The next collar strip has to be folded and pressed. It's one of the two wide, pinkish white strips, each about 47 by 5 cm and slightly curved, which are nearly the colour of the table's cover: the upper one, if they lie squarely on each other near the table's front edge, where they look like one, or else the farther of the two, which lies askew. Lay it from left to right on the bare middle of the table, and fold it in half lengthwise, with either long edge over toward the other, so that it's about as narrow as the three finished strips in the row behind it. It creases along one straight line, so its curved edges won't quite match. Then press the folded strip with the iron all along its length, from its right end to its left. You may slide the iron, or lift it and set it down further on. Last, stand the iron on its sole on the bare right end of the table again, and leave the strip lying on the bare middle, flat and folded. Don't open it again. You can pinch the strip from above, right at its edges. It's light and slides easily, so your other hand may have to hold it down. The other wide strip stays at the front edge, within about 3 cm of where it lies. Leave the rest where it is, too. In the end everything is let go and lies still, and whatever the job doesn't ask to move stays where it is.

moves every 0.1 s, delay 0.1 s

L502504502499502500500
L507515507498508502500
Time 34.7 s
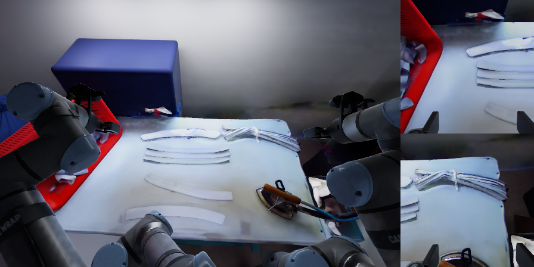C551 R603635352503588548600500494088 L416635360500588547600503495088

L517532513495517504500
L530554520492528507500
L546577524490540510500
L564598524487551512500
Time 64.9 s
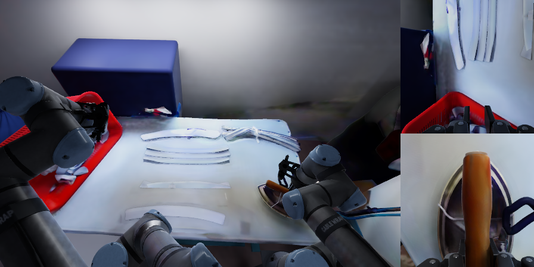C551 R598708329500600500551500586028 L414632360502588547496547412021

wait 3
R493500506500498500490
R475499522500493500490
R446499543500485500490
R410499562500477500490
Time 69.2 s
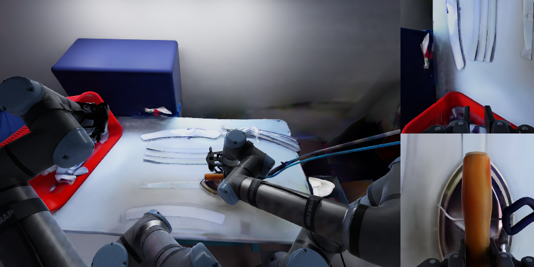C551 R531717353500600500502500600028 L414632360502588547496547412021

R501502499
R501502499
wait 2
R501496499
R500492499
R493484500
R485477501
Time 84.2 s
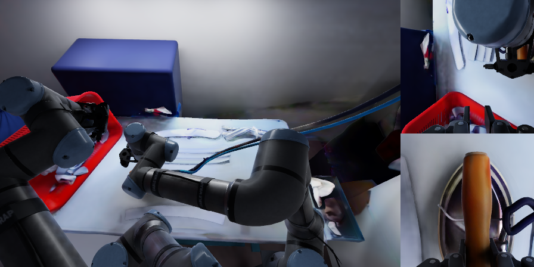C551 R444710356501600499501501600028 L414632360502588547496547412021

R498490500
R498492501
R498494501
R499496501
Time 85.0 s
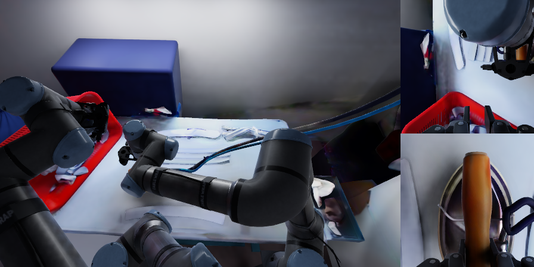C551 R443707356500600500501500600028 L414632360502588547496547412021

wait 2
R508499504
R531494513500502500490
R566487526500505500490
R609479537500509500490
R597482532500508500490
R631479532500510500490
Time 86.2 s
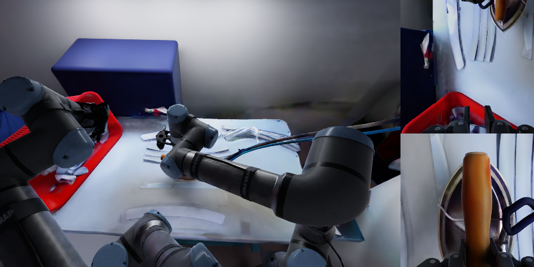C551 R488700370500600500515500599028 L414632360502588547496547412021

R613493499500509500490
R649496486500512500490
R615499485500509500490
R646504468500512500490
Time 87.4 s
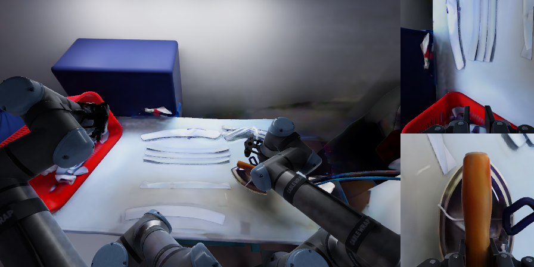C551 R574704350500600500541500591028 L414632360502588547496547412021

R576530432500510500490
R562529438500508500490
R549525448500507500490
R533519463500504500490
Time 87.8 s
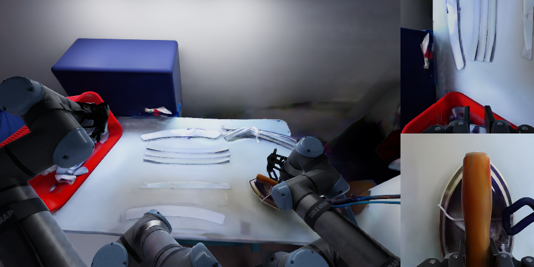C551 R593710334500600500548500588028 L414632360502588547496547412021

R520512477
R510507488
R505504494
R502502497
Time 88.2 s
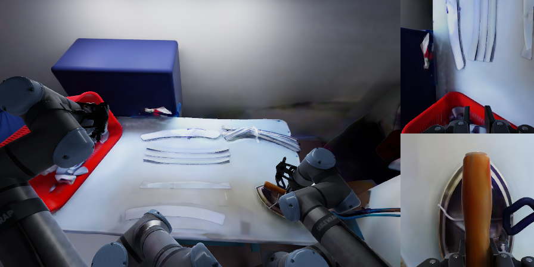C551 R597713329500600500550500586028 L414632360502588547496547412021

R501501498
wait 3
R500502500
R500504500
R500505500
R500506501
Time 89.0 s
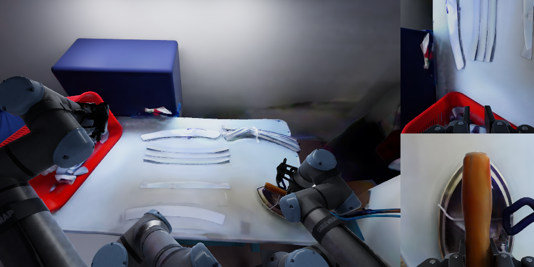C551 R598714329500600500550500587028 L414632360502588547496547412021

R500506501
R500505501
R500505501
R500504501
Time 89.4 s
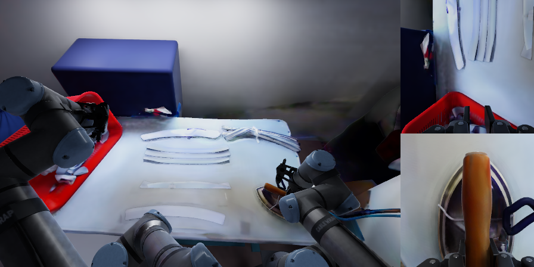C551 R598715329500600500550500587028 L414632360502588547496547412021

R500504500
R500504500
R500504500
R500504501
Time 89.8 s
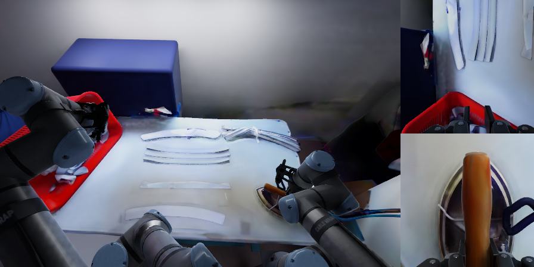C551 R598716329500600500550500587028 L414632360502588547496547412021

R500504501
R500504501
R500504501
R500504500
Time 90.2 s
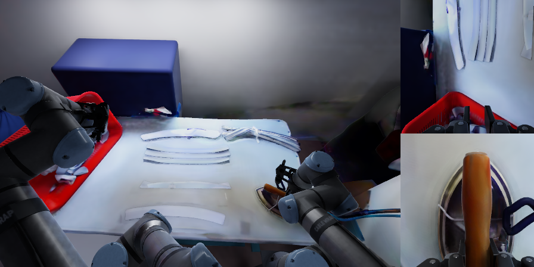C551 R598717329500600500550500587028 L414632360502588547496547412021

R500503500
R499503500
R499502501
hold
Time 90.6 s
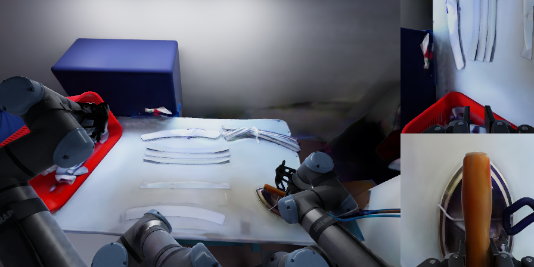C551 R598718329500600500550500587028 L414632360502588547496547412021

hold
hold
hold
R500500500499501500540
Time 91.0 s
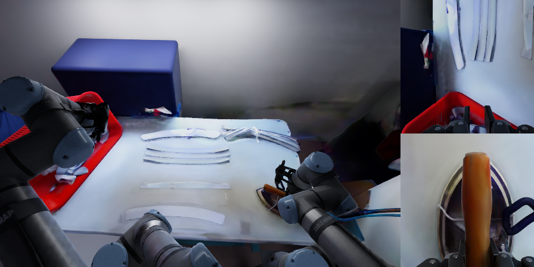C551 R598718329500600500550500587028 L414632360502588547496547412021

R500500500499501500540
R500500500499501500540
R500499499500501500540
R500493499500501500540
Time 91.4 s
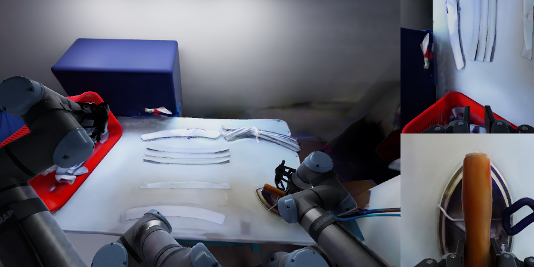C551 R598718329500600500550500587048 L414632360502588547496547412021

R500486499500500500540
R500466499500500500525
R500449500500500500520
R500430500500500500517
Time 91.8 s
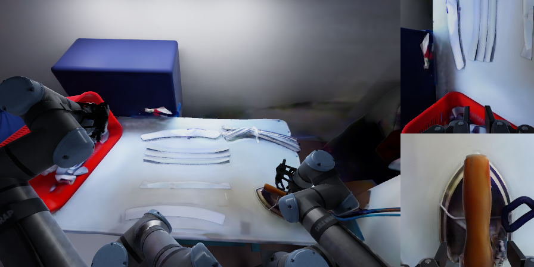C551 R598713329500600500550500586083 L414632360502588547496547412021

R500417500500500500505
R500409499
R500429499
R500427498
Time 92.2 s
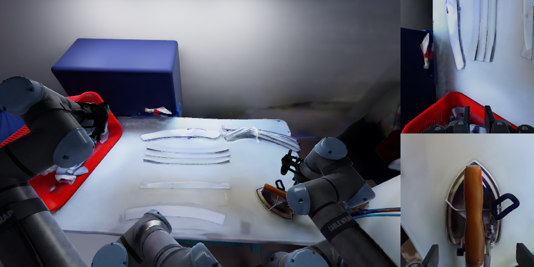C551 R598693329500600500550500586088 L414632360502588547496547412021

R500448498
R500464499
R500479499
R500489499
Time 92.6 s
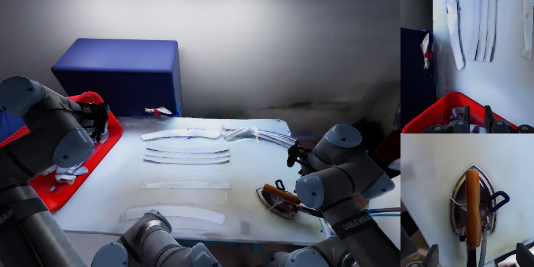C551 R598682329500600500550500586088 L414632360502588547496547412021

R500495500
R500497500
hold
hold
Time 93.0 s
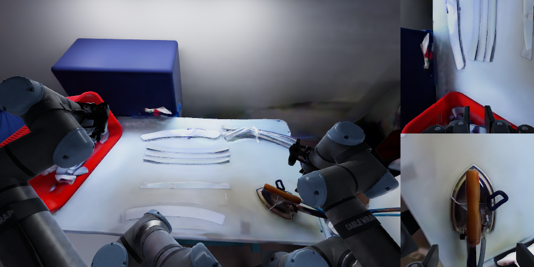C551 R598680329500600500550500586088 L414632360502588547496547412021

hold
hold
hold
hold
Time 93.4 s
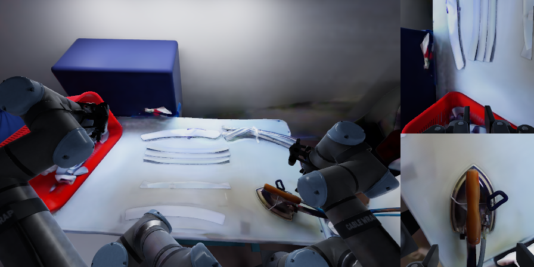C551 R598680329500600500550500586088 L414632360502588547496547412021

hold
hold
hold
hold
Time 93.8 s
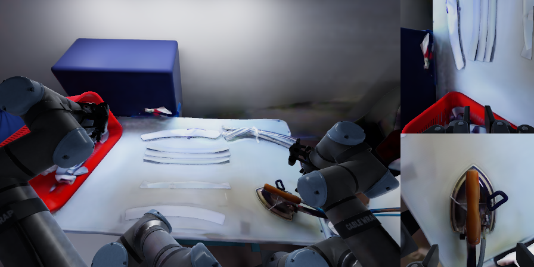C551 R598680329500600500550500586088 L414632360502588547496547412021

hold
hold
hold
hold
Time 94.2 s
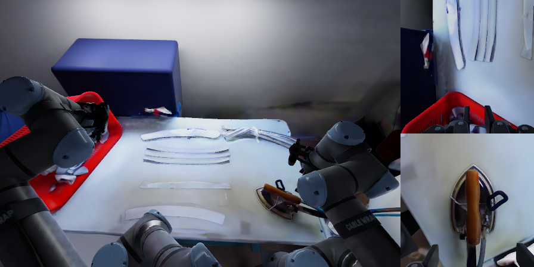C551 R598680329500600500550500586088 L414632360502588547496547412021

done
